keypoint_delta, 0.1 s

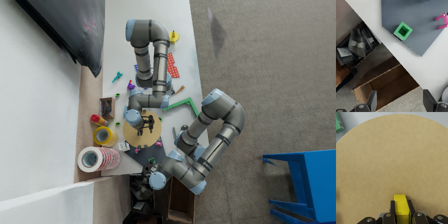R -178 1196 219, 1 100 1, 6 1 -100, 19. L -48 1158 -83, 0 100 1, 58 -1 82, 66. Camera 1429, 0 96 26, 100 0 0

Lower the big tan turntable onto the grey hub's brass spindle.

R503510478501501479502500518 L500500500503500504497500496
